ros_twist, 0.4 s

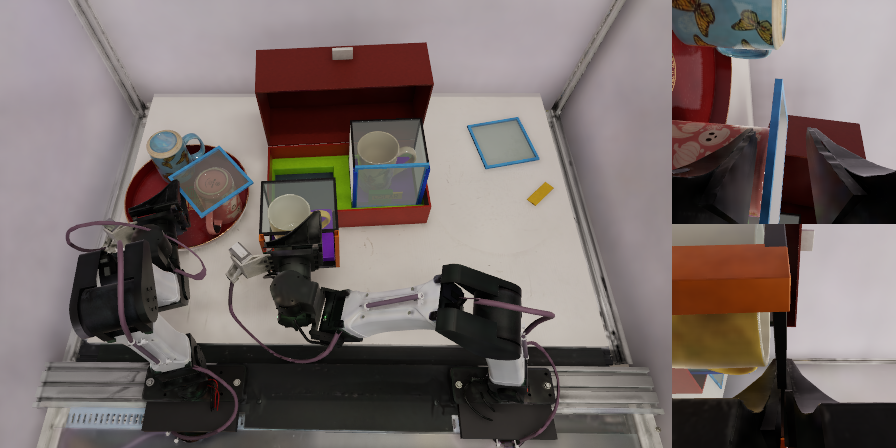R 251 66 240, 100 7 0, 0 0 100, 2. L 376 377 135, 95 30 -11, 11 4 99, 39. Camera -174 9 981, 49 2 -87, 1 -100 -1

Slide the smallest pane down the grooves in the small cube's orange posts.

right_twist: {linear: {x: 0.000, y: 0.000, z: 0.000}, angular: {x: 0.00, y: 0.00, z: 0.00}}
right_gripper: {position: 0.000}
left_twist: {linear: {x: 0.026, y: 0.008, z: -0.007}, angular: {x: 0.00, y: -0.01, z: 0.00}}
left_gripper: {position: 0.040}
